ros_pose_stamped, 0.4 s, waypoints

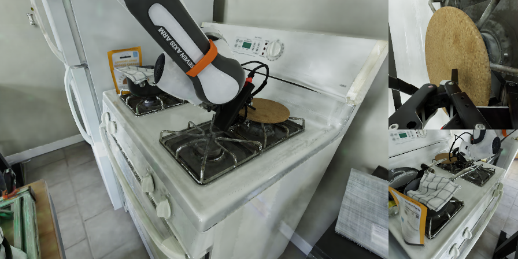R 722 -45 44, 84 -17 -52, -50 12 -86, 45. Camera 228 -376 340, 53 66 -54, 79 -62 2
pose: {position: {x: 0.7221, y: -0.0449, z: 0.0444}, orientation: {x: -0.546, y: 0.679, z: -0.379, w: 0.313}}
gripper: {position: 0.0453}

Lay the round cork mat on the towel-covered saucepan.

pose: {position: {x: 0.7241, y: -0.0455, z: 0.0454}, orientation: {x: -0.545, y: 0.679, z: -0.384, w: 0.307}}
gripper: {position: 0.0000}
